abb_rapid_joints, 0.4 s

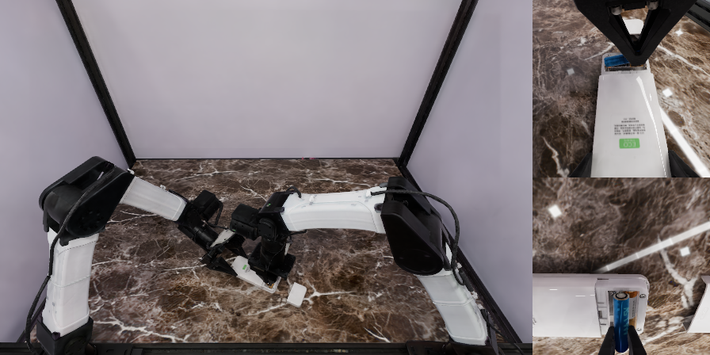R joints 68 129 102 -62 -5 90, 177 -3 34, -8 6 -100, -44 -90 -2, 9. L joints -33 119 63 -22 55 78, 231 83 19, -37 -75 -55, -90 44 0, 54. Camera -173 2 678, 76 1 -65, 0 -100 0
T_ROB_R: MoveAbsJ [67.9,129.0,101.7,-61.8,-4.7,89.6], vmax, fine, tool0;
T_ROB_R: g_MoveTo 9.0;
T_ROB_L: MoveAbsJ [-33.0,119.5,62.8,-22.4,55.3,77.5], vmax, fine, tool0;
T_ROB_L: g_MoveTo 54.3;

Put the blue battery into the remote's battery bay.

T_ROB_R: MoveAbsJ [68.4,127.5,103.7,-62.9,-5.9,90.6], vmax, fine, tool0;
T_ROB_R: g_MoveTo 0.0;
T_ROB_L: g_MoveTo 42.0;
